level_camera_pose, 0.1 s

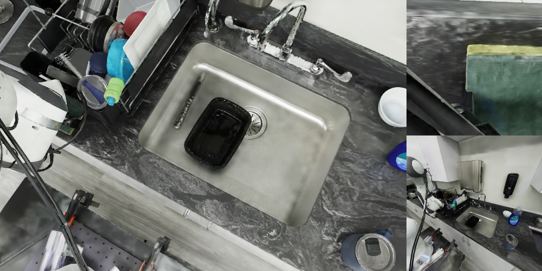R -396 932 350, 9 98 18, -90 0 44, 66. Camera 943, 0 95 30, 100 0 0
R401733337509598518410500544066

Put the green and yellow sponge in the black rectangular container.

R401732337509598518410500544027
